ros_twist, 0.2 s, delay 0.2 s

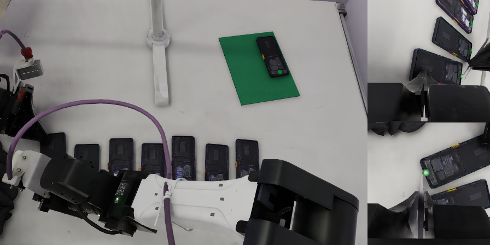R 170 159 33, 25 68 -69, 96 -26 10, 8. L 299 217 26, -14 -87 -47, -72 -24 65, 0. Camera -2 4 722, 44 -11 -89, -2 -99 11

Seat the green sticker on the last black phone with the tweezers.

right_twist: {linear: {x: -0.002, y: 0.001, z: 0.000}, angular: {x: 0.00, y: 0.00, z: 0.00}}
right_gripper: {position: 0.000}
left_twist: {linear: {x: 0.000, y: 0.000, z: 0.000}, angular: {x: 0.00, y: 0.00, z: 0.00}}
left_gripper: {position: 0.000}
